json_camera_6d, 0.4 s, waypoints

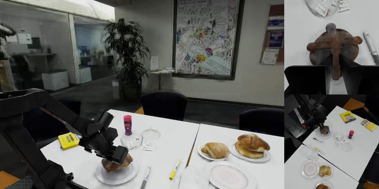R -125 268 725, 29 66 69, 87 11 -48, 10. Camera 538, -2 -96 -28
{"arm": {"position": [-0.125, 0.268, 0.725], "rotation": [0.394, -0.740, 0.545, 0.871, 0.112, -0.478], "gripper": 0.010}}

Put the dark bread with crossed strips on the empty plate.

{"arm": {"position": [-0.124, 0.275, 0.727], "rotation": [0.390, -0.739, 0.549, 0.875, 0.112, -0.472], "gripper": 0.000}}
